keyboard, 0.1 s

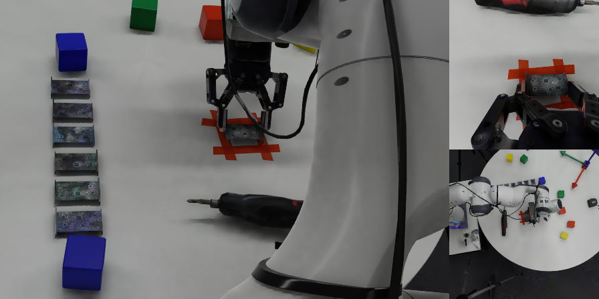R 172 685 728, 9 77 -64, -99 0 -14, 64. Camera 701, 14 71 69, 98 -20 0

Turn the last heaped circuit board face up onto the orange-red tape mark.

> z21
